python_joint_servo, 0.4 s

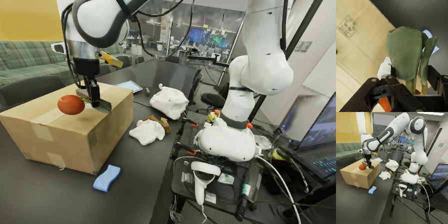R joints 22 19 -2 -113 0 133 -36, 571 218 343, 0 1 -100, -83 56 1, 52. Camera 193 564 614, 17 -83 -53, -95 -29 15
arm.servo_j([0.389, 0.323, -0.029, -1.974, 0.005, 2.323, -0.620])
arm.gripper.move(0.052)

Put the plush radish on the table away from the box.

arm.servo_j([0.392, 0.302, -0.031, -1.989, -0.002, 2.309, -0.614])
arm.gripper.move(0.012)
